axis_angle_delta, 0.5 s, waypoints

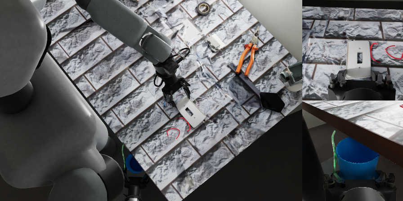R 88 -196 -117, 54 61 -58, 75 -66 0, 79. L 371 -135 11, 2 -61 -79, -100 -3 0, 65. Camera 106 -268 1149, 15 18 -97, 78 -63 0

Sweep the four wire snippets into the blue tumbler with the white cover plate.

right gripper: 3.8
left position: -7.6 0.0 0.0; rotation: 0.04 -0.02 -1.00 4.2; gripper: 2.4
